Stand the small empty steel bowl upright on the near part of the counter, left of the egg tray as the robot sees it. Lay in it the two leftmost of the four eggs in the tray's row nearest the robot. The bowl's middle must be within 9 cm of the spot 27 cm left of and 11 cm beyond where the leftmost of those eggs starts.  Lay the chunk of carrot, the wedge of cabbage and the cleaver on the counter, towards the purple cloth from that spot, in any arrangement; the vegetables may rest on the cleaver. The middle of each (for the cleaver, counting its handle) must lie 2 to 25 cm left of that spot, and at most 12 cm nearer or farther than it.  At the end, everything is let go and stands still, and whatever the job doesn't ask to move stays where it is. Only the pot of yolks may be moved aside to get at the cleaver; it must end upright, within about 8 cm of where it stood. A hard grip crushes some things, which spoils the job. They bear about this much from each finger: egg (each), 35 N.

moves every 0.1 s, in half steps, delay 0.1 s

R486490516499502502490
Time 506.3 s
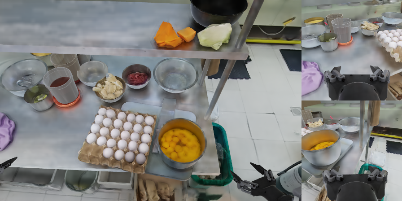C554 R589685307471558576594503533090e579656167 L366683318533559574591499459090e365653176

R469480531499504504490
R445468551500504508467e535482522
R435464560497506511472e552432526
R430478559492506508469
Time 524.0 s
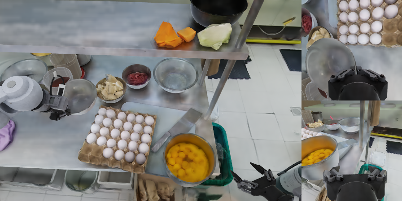C554 R589685307471557576594504533088e581631165 L417678356503594534484534407005e345610273

L468532455493488498496e500430442
L461540454494486500496e506422443
L449550447493486504496e505442445
L458574434488492503496
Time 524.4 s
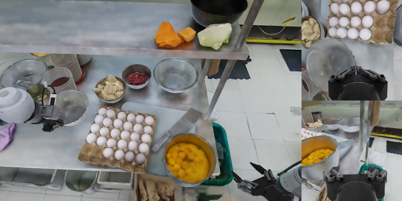C554 R589685307471557576594504533088e581631165 L410685347501596529494529404005e344603262

L470590429488498501496
L486590446491502498496
L500582467496504499496
L502560483e505496513
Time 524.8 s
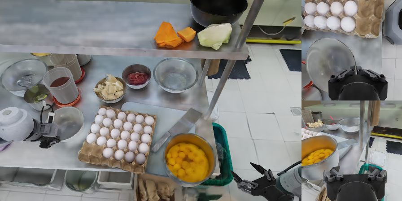C554 R589685307471557576594504533088e581631165 L404701336500597524495524403005e341606257

L503544487e510482514
L499518496498500500526
L501508496498500499526
L503504497498500499520
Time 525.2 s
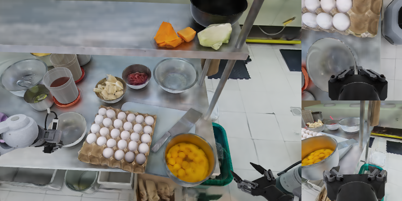C554 R589685307471557576594504533088e581631165 L404708335500597523494523403017e342605258

L501504498498500500505
hold
hold
hold
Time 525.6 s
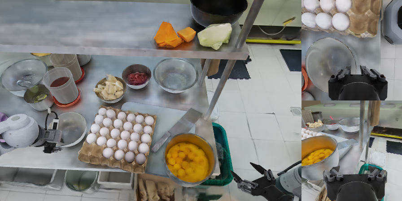C554 R589685307471557576594504533088e581631165 L405709335500597522494522403029e342604258

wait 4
L500474494
L501448487
L524440490499500490500
L545446489496500483500
L559458489497494480508e509476496
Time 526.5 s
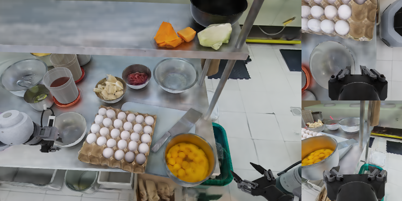C554 R589685307471557576594504533088e581631165 L408700332504598520495520402029e342603255

L566468491499486480508e519454501
L564478486498482482511
L564482486496478483507
L566486483495476481509e542424504
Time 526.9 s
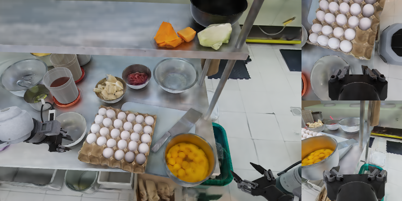C554 R589685307471557576594504533088e581631165 L423693329518597519510517402039e346595255

L567492481497474480506
L573498477497470480505
L582500473495470479500e523472519
L579504472495470479500e525474525
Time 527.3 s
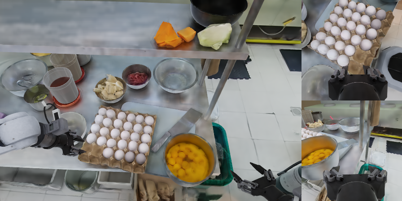C554 R589685307471557576594504533088e581631165 L438691326529593522535511407047e351585257

L577504472495470479500
L561504474494476485500
L546504480495484489500e540460519
L524502488499494494500e531464507
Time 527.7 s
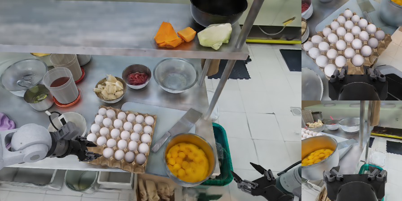C554 R589685307471557576594504533088e581631165 L453691322538589525555501416047e356581262

L500504494
hold
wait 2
L505520503
L509540510
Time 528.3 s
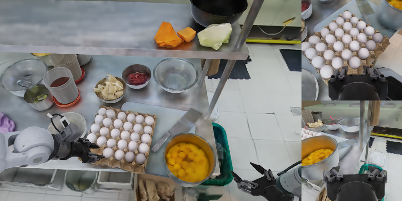C554 R589685307471557576594504533088e581631165 L455692322538589526556500417047e360577264

L513550509e541484558
L517546510e546484560
L510538508
L509526504
